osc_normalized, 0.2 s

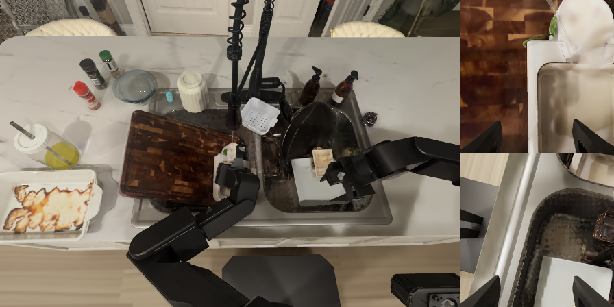R 316 -2 337, -12 45 -88, 97 26 0, 56. L 431 276 179, 51 33 -79, -2 -92 -39, 56. Camera 132 270 950, 43 -1 -90, -1 -100 1

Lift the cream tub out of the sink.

[0.000, 0.000, 0.000, 0.000, 0.000, 0.000, -0.11, 0.034, 0.078, -0.094, 0.069, 0.050, 0.024, -0.12]
